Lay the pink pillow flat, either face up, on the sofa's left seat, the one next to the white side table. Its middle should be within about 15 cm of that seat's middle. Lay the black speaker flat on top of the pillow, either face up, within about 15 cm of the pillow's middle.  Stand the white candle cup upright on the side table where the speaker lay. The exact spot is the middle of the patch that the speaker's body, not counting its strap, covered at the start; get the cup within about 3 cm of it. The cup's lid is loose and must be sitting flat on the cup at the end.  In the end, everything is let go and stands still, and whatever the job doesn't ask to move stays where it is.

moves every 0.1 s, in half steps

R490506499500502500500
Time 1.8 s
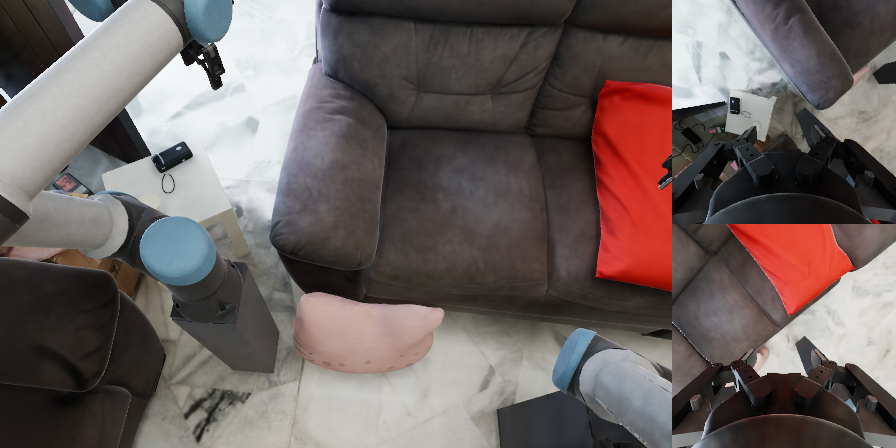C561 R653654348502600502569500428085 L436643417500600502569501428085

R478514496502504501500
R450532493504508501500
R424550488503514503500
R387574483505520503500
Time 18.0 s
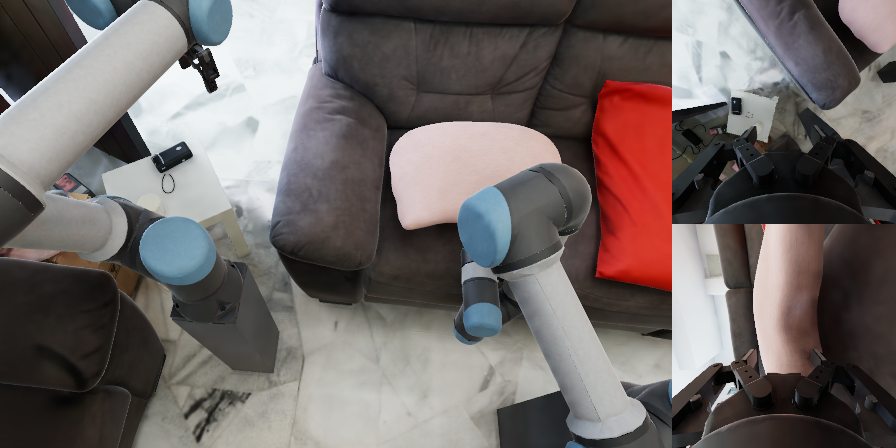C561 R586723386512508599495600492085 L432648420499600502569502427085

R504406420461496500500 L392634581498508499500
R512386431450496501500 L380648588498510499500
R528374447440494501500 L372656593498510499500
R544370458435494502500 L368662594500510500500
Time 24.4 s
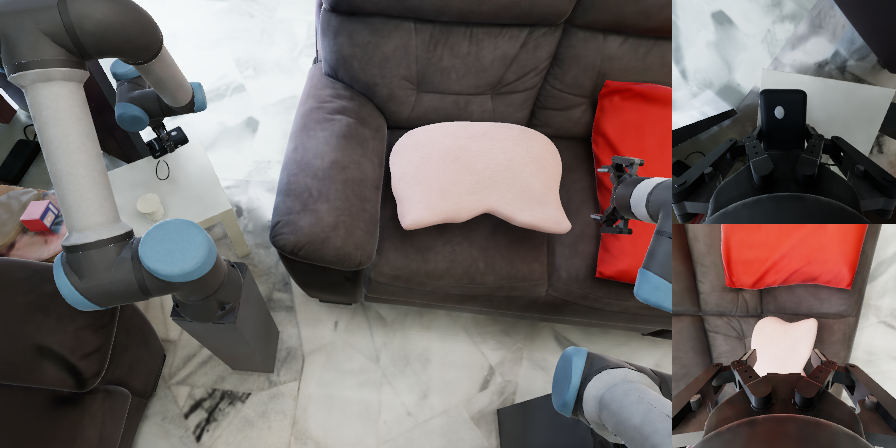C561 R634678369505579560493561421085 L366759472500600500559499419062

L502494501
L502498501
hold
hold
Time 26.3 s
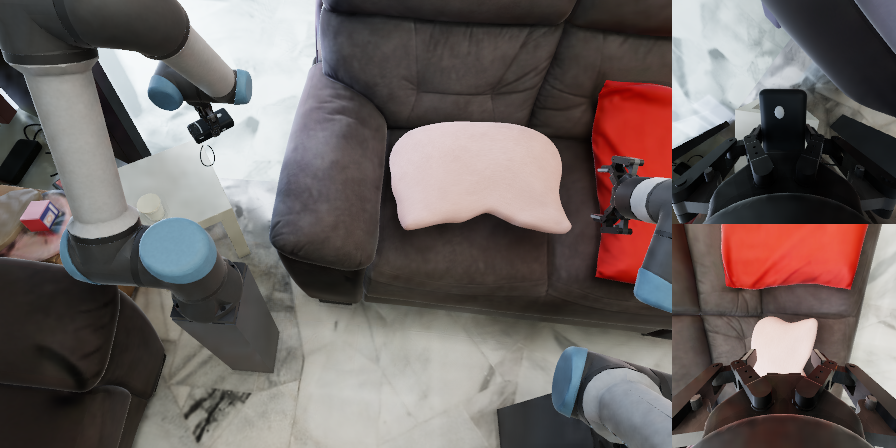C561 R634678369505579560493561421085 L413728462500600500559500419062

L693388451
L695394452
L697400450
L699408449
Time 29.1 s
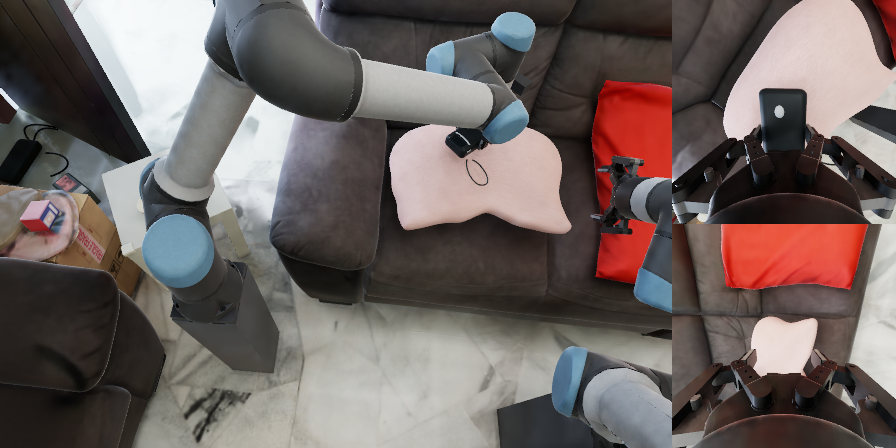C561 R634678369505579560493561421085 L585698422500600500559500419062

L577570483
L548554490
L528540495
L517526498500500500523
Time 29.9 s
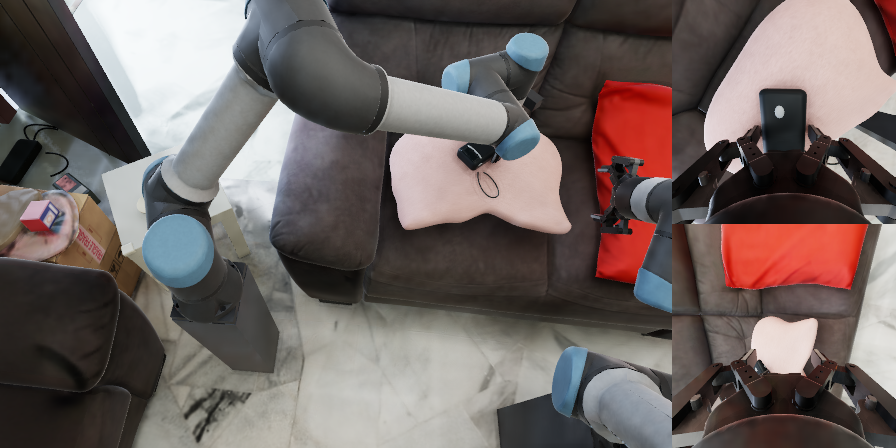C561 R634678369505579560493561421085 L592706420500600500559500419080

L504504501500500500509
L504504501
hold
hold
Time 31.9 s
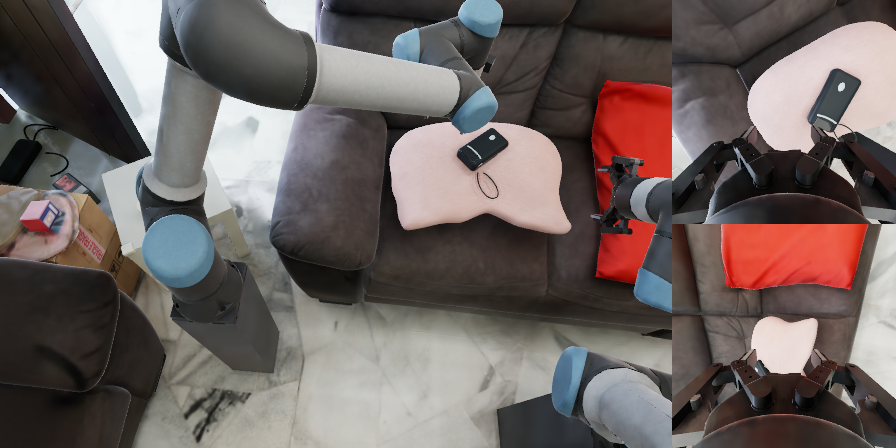C561 R634678369505579560493561421085 L563689426500600505588502453085

L273496544511406497500
L272500542513406499500
L270504541513406499500
L273508540516406502500
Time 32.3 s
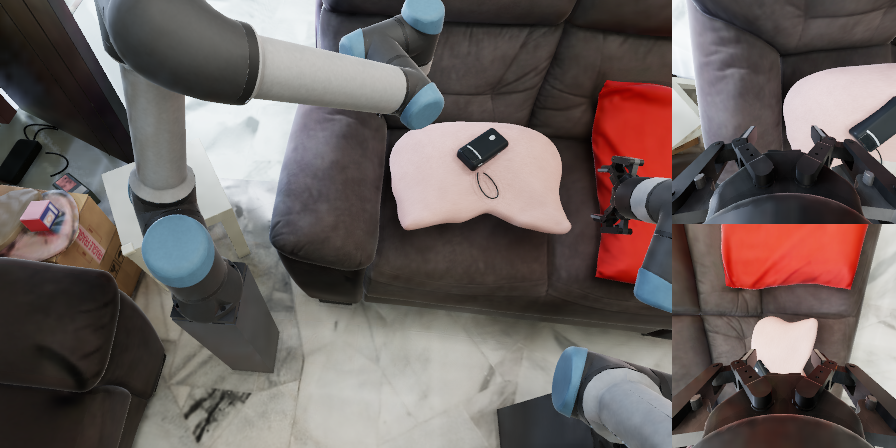C561 R634678369505579560493561421085 L536689432498600509600503491085

L273512538515406504500
L275518536519408507500
L278524535518408511500
L280530533521410514500
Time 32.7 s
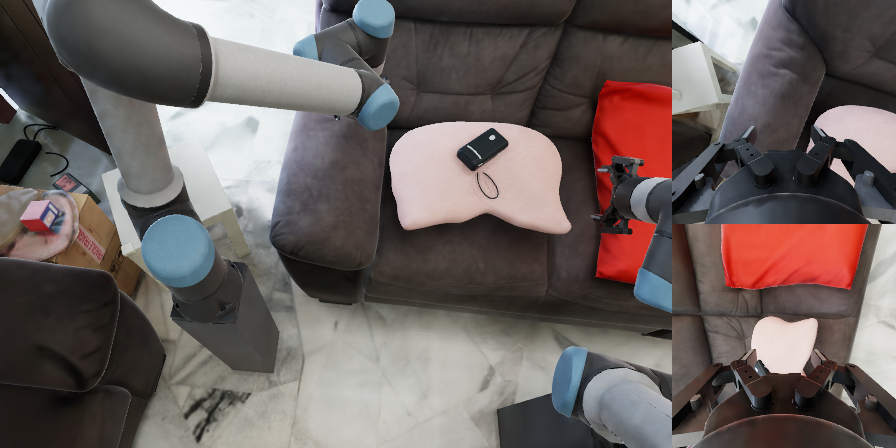C561 R634678369505579560493561421085 L510691436491599514595505530085

L281534532521410516500
L283538530522412518500
L286542529524412521500
L287546525523414523500
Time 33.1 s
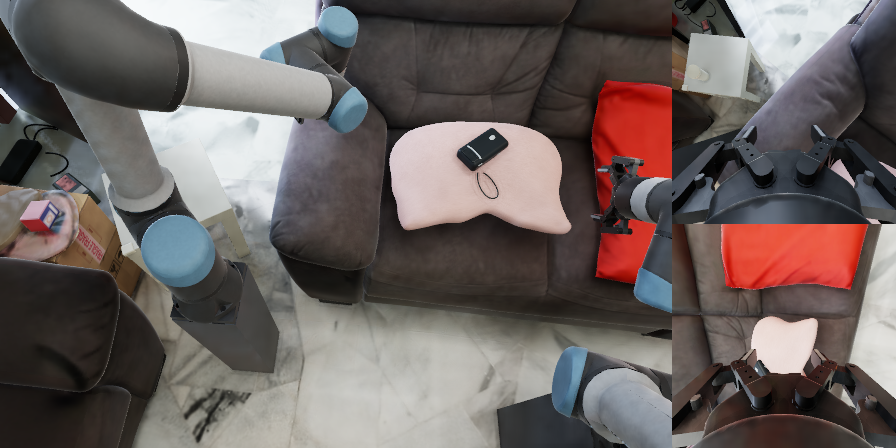C561 R634678369505579560493561421085 L484695441478596517577507563085

L289550523523414525500
L290554520522416526500
L291558516522416528500
L293566510519418532500
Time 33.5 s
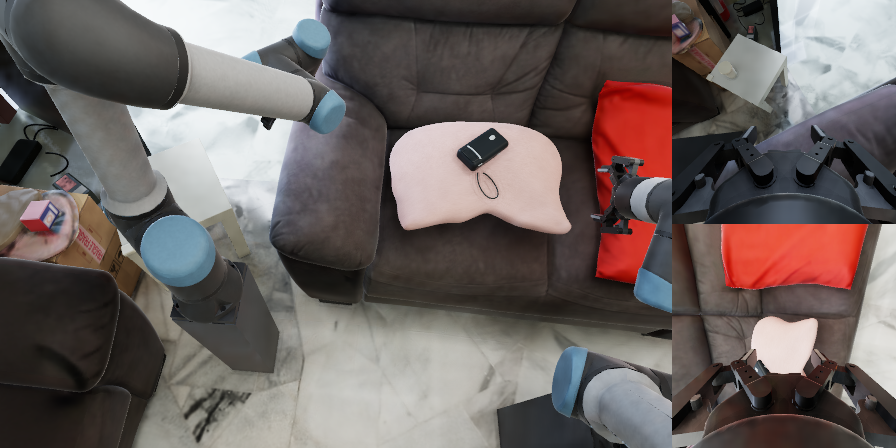C561 R634678369505579560493561421085 L460702444462591515550506587085

L296572506517418531500
L298582499514420533500
L297590492510420534500
L299602485507422535500
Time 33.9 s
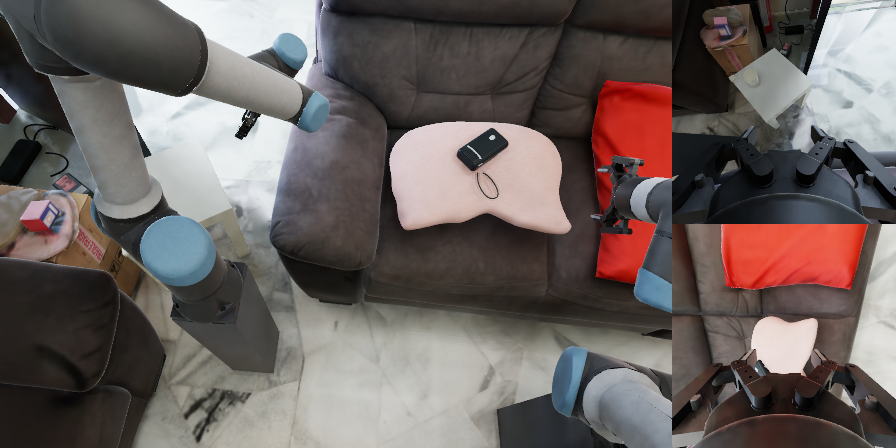C561 R634678369505579560493561421085 L436711445447584506517504598085

L301612477504422534500
L307620470501424535500
L311626465499424535500
L316632460497428534500
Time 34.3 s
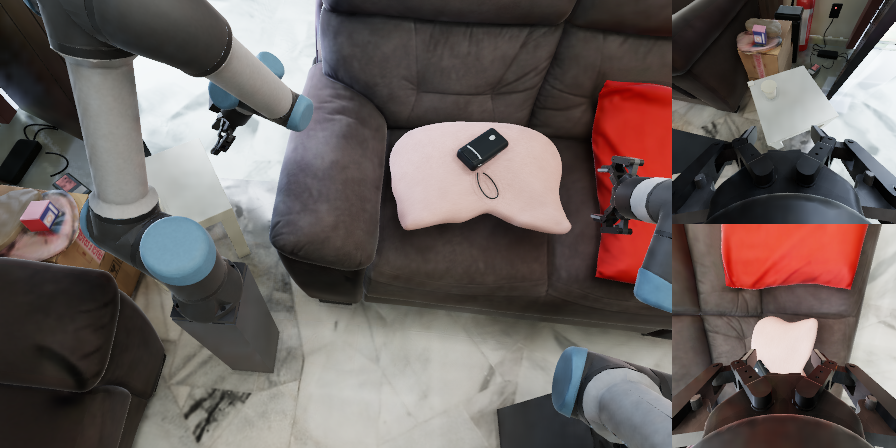C561 R634678369505579560493561421085 L413725443436576487485503599085

L320638455495432534500
L327640451494438530500
L334640446493446527500
L347634443494456521500
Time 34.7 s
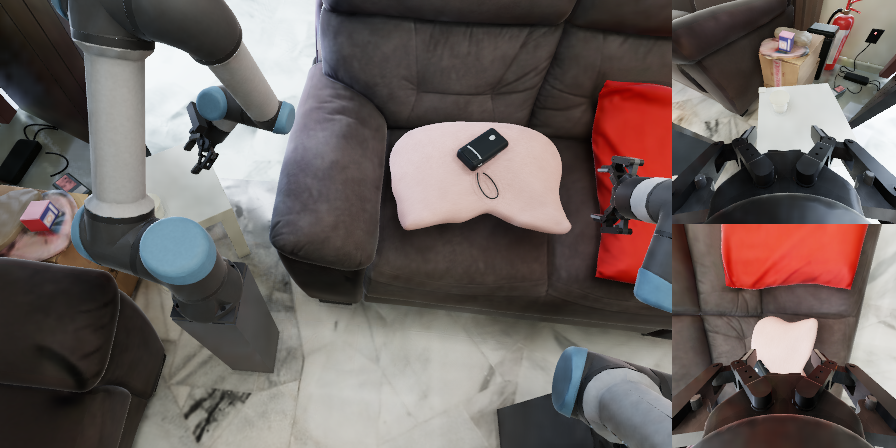C561 R634678369505579560493561421085 L392742437433567468459502591085

L360628441496466515500
L382612444497476512500
L400598449498484508500
L426574460499490504500
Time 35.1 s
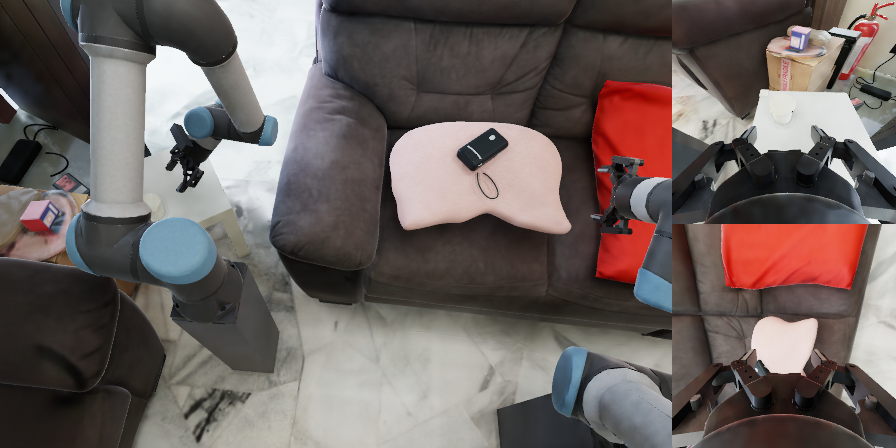C561 R634678369505579560493561421085 L378756431433563460449500586085

L444556469499494502500
L464536478
L479520486
L488510491
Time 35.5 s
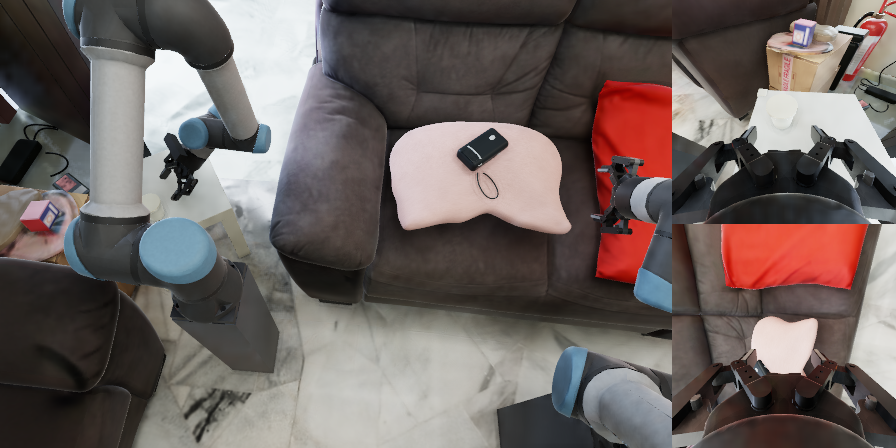C561 R634678369505579560493561421085 L373761429434563459447500585085

L492504492
L496502493
L495500495
L497500495
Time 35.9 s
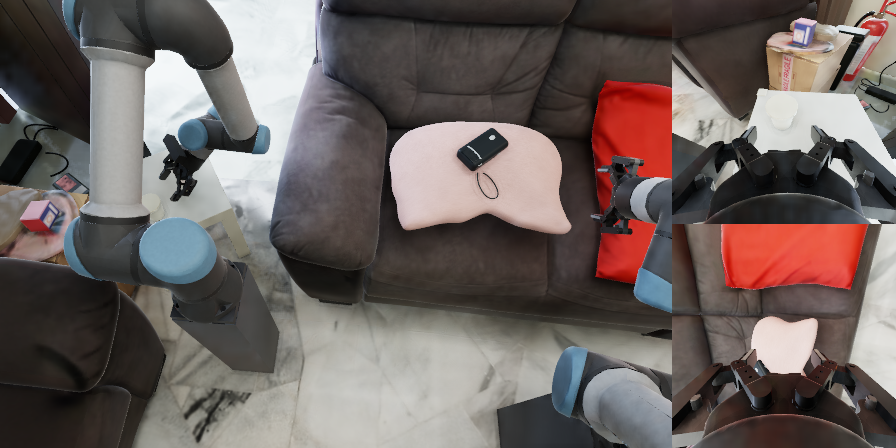C561 R634678369505579560493561421085 L372762428434563459447500585085

L497500495
hold
hold
hold
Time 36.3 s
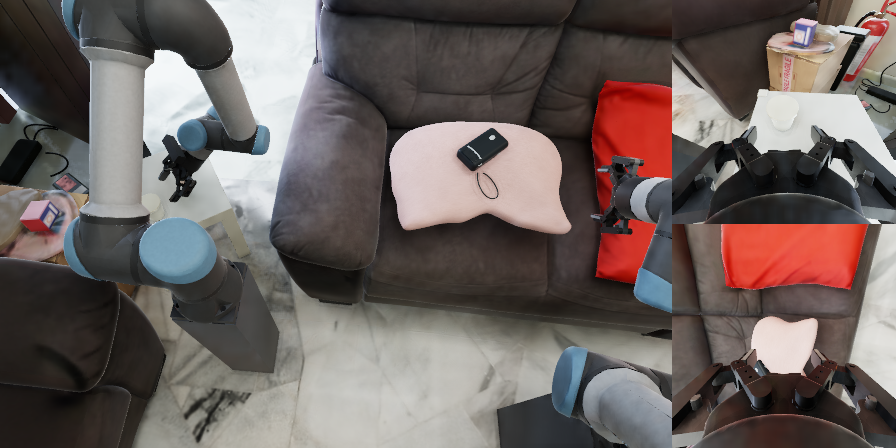C561 R634678369505579560493561421085 L372762428434562458447500585085

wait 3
L498506499
L495510497
L484524490
L477534484
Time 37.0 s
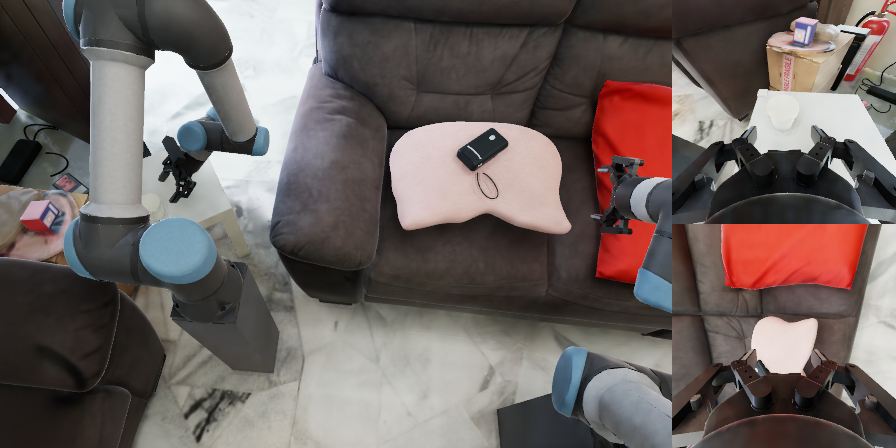C561 R634678369505579560493561421085 L371762427434562458447500585085

L465548476
L456558470
L451562466
L447564465
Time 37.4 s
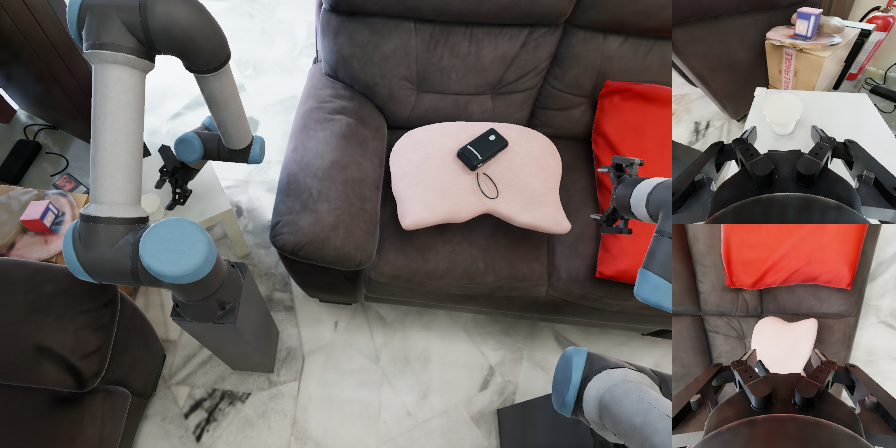C561 R634678369505579560493561421085 L367768425434562458447500585085

L452554469
L458546472
L468532479
L475524485
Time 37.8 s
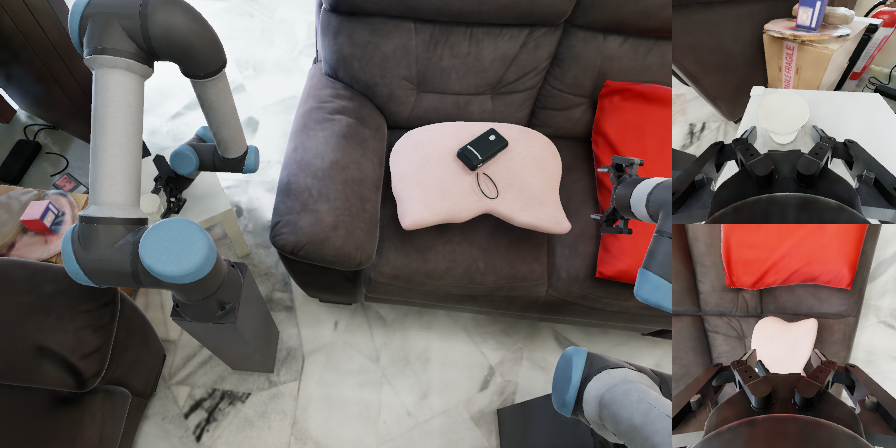C561 R634678369505579560493561421085 L362775421434562458447500585085

L484514490
L491508496
L495504497500500500460
L496502499500500500460
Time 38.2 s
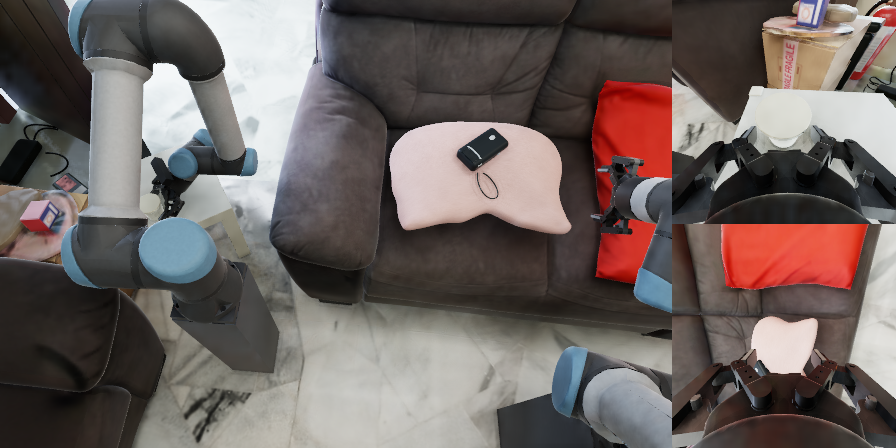C561 R634678369505579560493561421085 L360776420434562458447500585085

L498502499500500500460
hold
L500502500500500500460
L500500500500500500460
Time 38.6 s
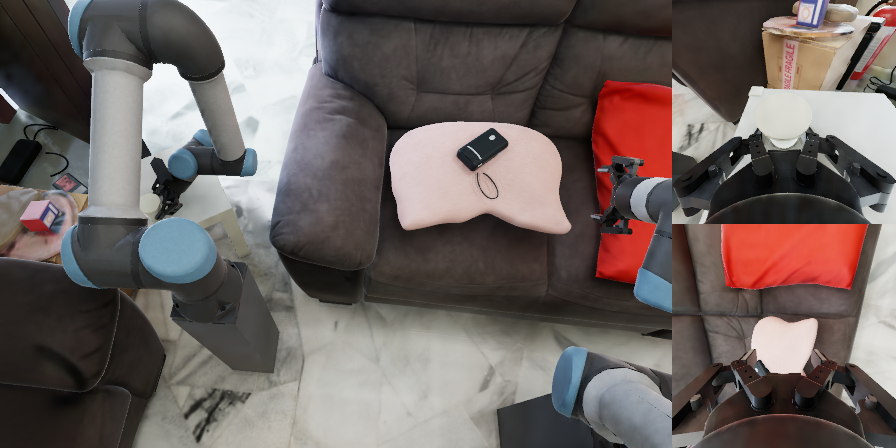C561 R634678369505579560493561421085 L359777420434562458447500585052

L500500500500500500460
L500500500500500500460
L501494502500500500460
L501488502
L501482502
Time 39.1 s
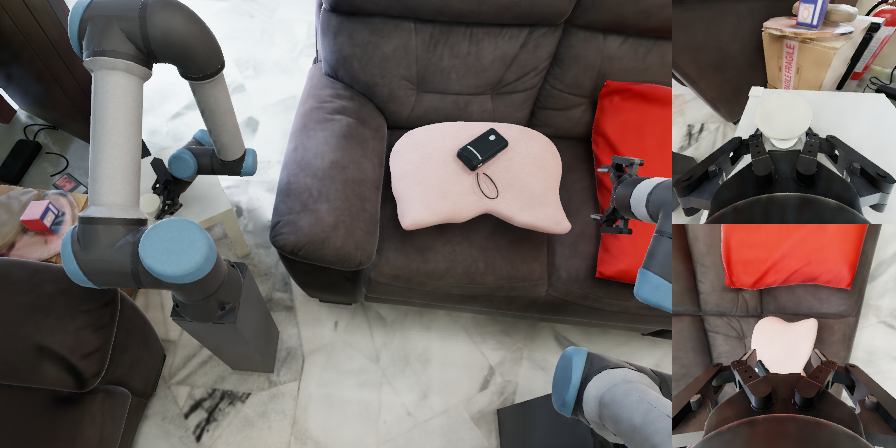C561 R634678369505579560493561421085 L359776419434562458447500585052

L501478504
L501480504
L501484504
L501490502
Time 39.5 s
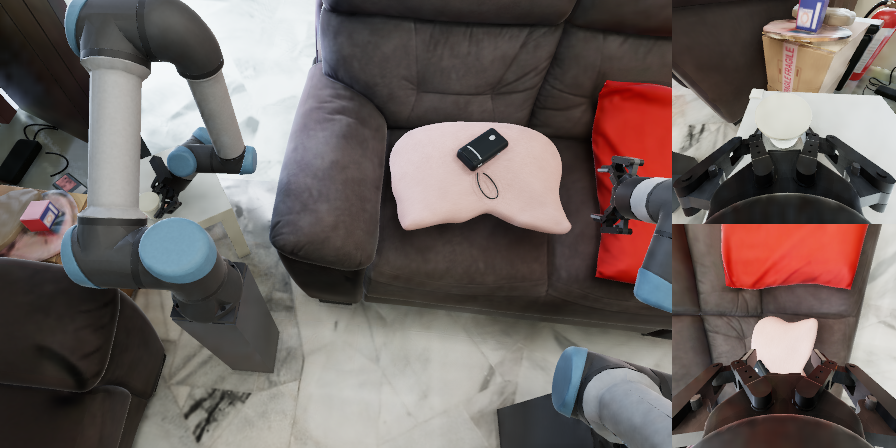C561 R634678369505579560493561421085 L359774420434562458447500585052

L501492502
L501494502
L501496502
hold
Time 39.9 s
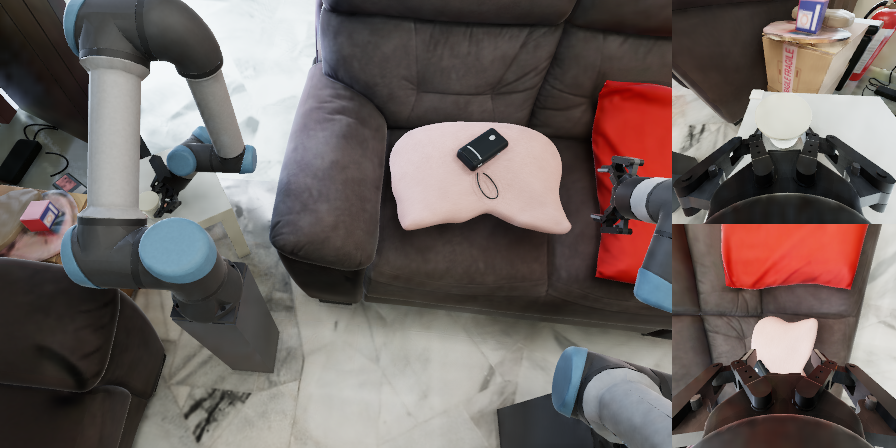C561 R634678369505579560493561421085 L359774420434562458447500585052

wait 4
L500500508
L500500516
L501500542
L502500563
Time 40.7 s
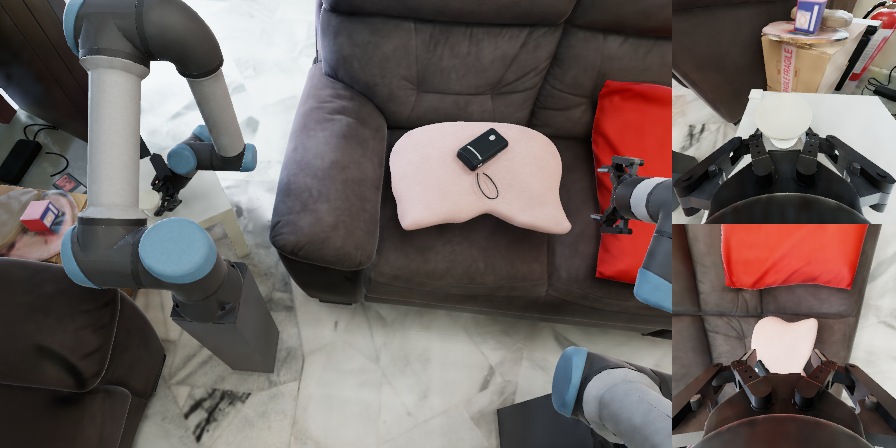C561 R634678369505579560493561421085 L360774422434562458447500585052

L503500590
L505502609
L505502621
L506502628
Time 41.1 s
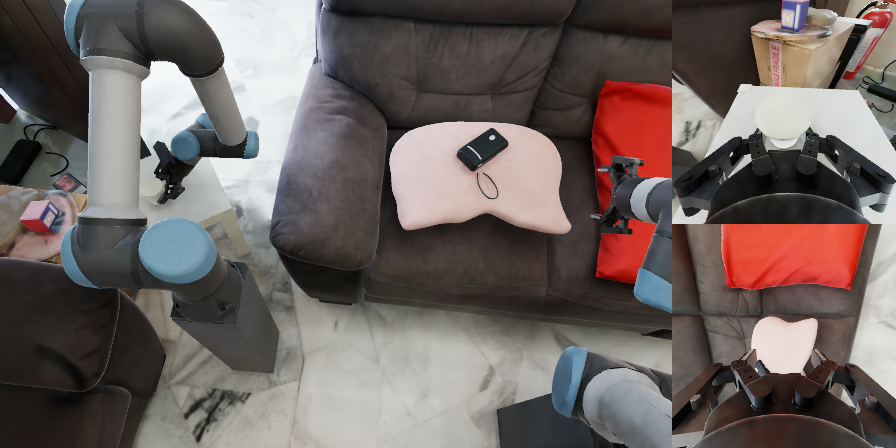C561 R634678369505579560493561421085 L360773434434562458447500585052

L505502630
L507502632
L507504632
L507504632
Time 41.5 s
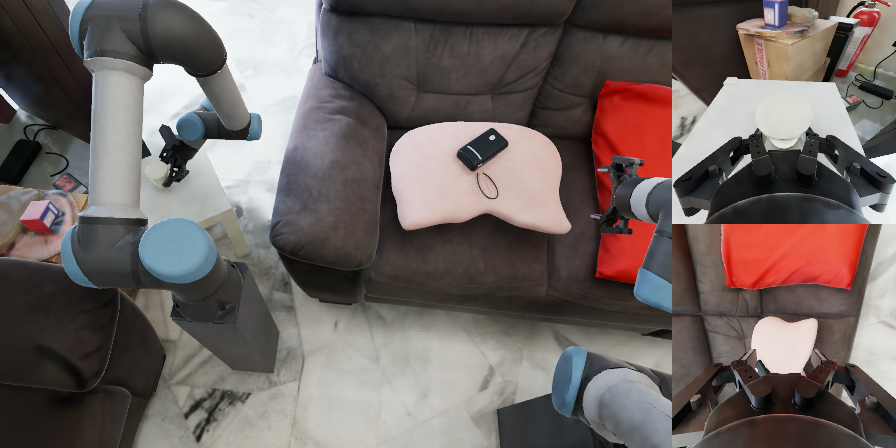C561 R634678369505579560493561421085 L361773450434562458447500585052

L505506630
L506506626
L505510609
L505514592
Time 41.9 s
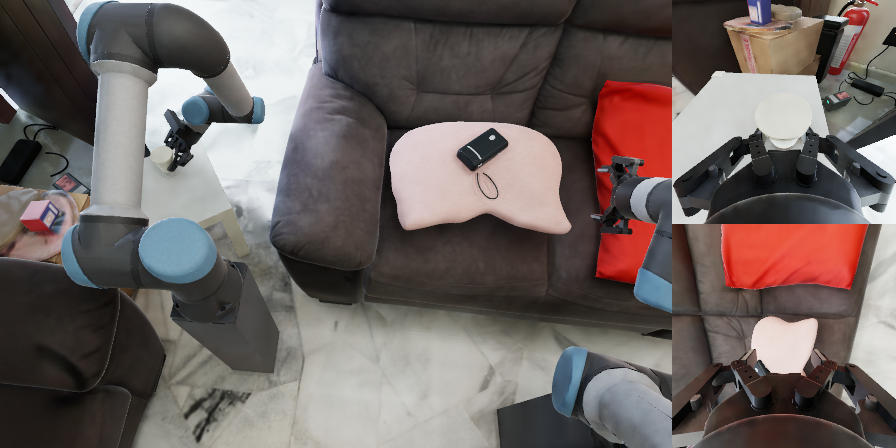C561 R634678369505579560493561421085 L362774465434562458447500585052

L503518567
L503520544
L502520525
L501516513
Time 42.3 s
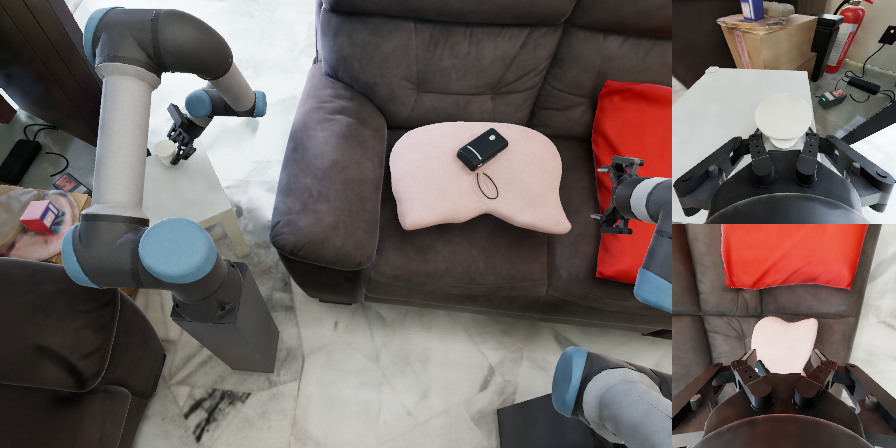C561 R634678369505579560493561421085 L362775471434562458447500585052

L500514506
L499510504
L499508502500500500533
L499508502500500500533
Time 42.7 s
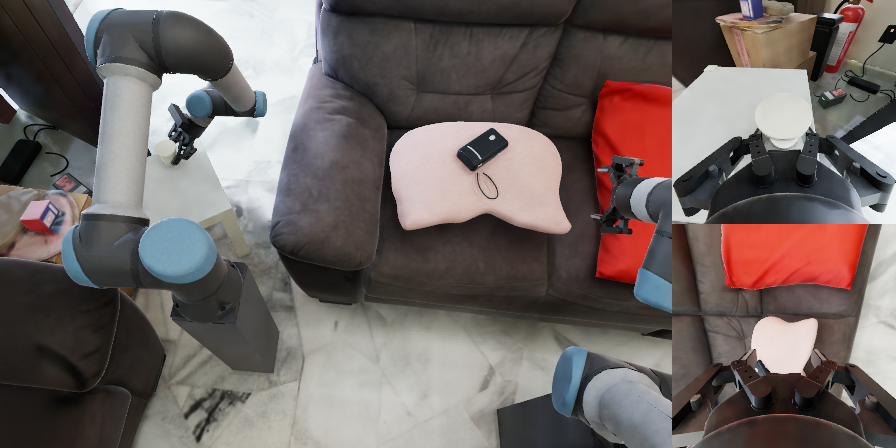C561 R634678369505579560493561421085 L362776472434562458447500585052

L500506500500500500533
L498506499500500500533
L498504499500500500533
L500502500500500500518
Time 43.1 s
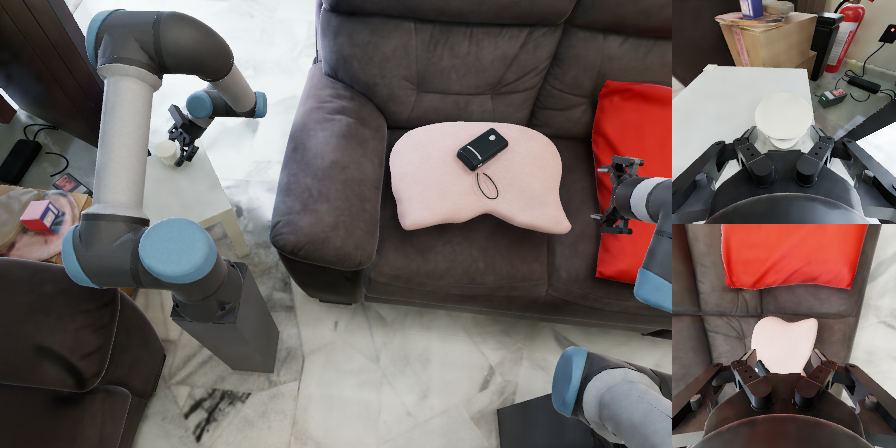C561 R634678369505579560493561421085 L362777472434562458447500585084

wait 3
L505492503
L511486507
L528470518
L542454530
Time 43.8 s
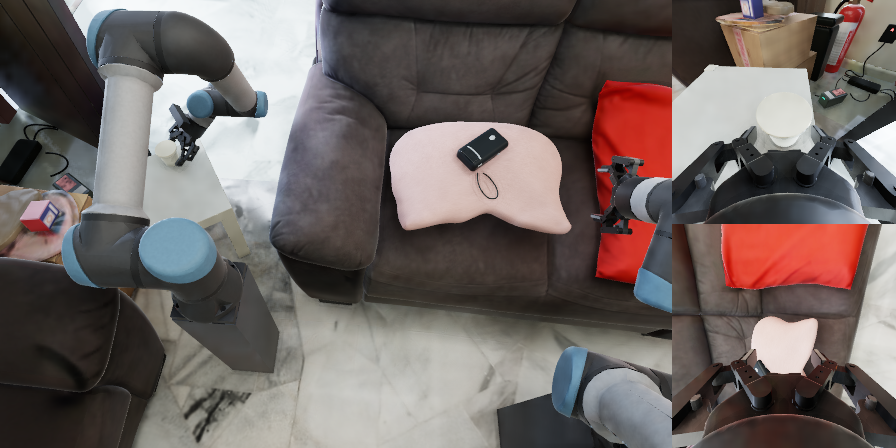C561 R634678369505579560493561421085 L363776472434562458447500585085

L563432543
L579416552
L583410555
L581412552
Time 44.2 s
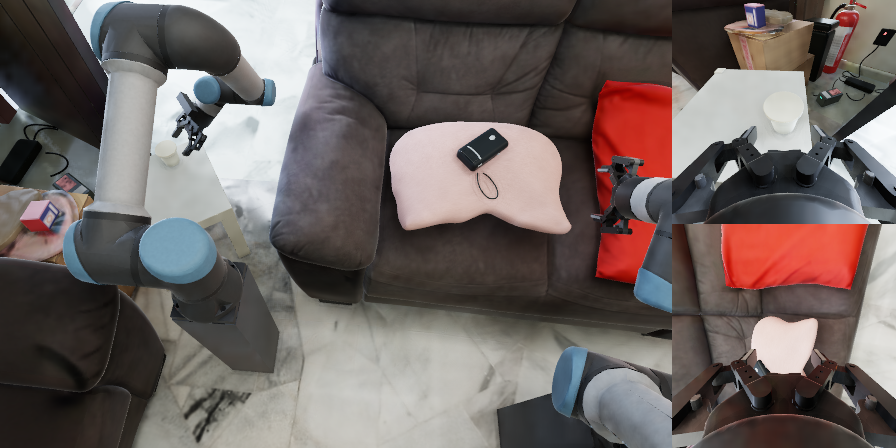C561 R634678369505579560493561421085 L372768477434562458447501585085

L567426544
L553440535
L537458524
L523470516
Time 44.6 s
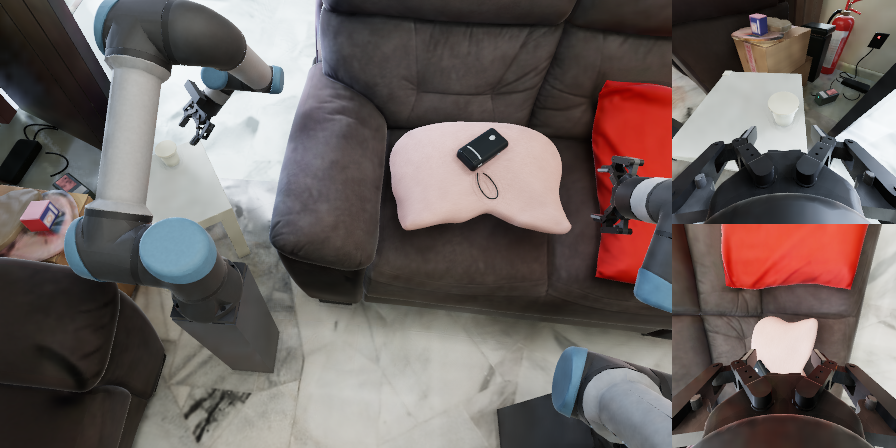C561 R634678369505579560493561421085 L378761481434562458447501585085

L514480510
L509486506
L505490505
L503492505
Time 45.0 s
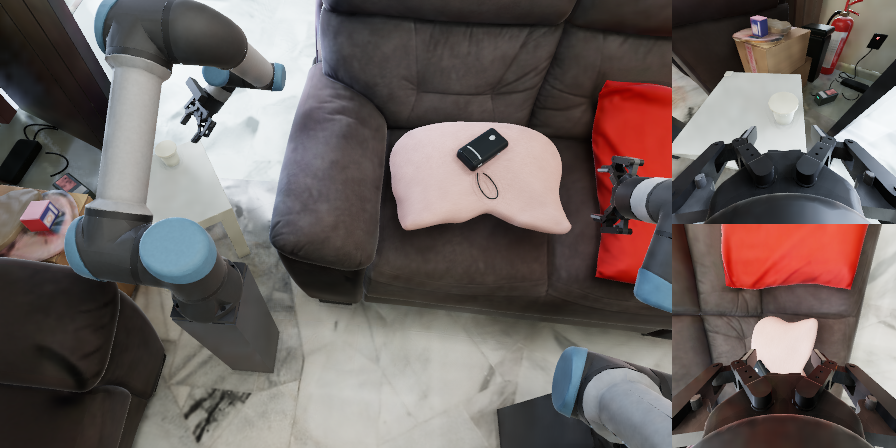C561 R634678369505579560493561421085 L379760482434562458447500585085

L501494502
hold
hold
hold
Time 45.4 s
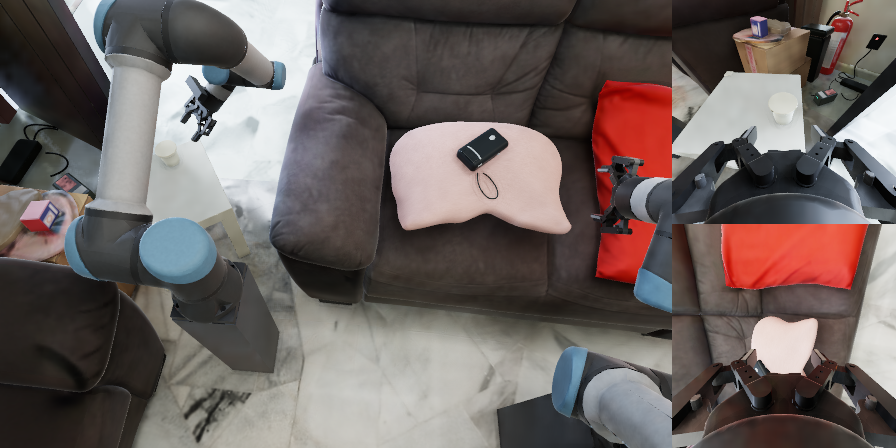C561 R634678369505579560493561421085 L380759483434562458447500585085

hold
L499504498
L499504498
hold
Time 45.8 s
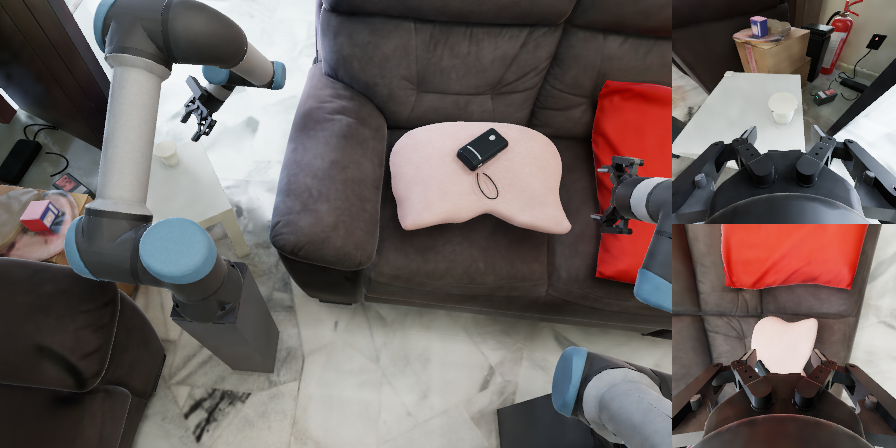C561 R634678369505579560493561421085 L380759483434562459447500585085

hold
hold
hold
hold
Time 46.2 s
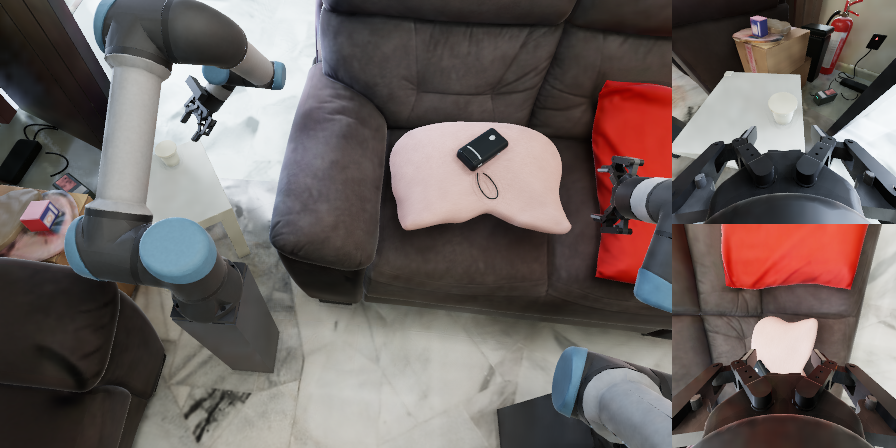C561 R634678369505579560493561421085 L380759483434562459447500585085

hold
hold
hold
hold
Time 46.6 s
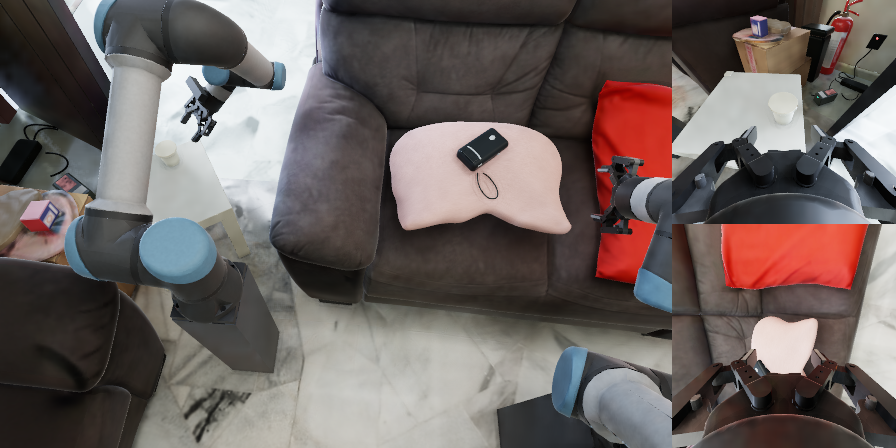C561 R634678369505579560493561421085 L380759483434562458447500585085

done
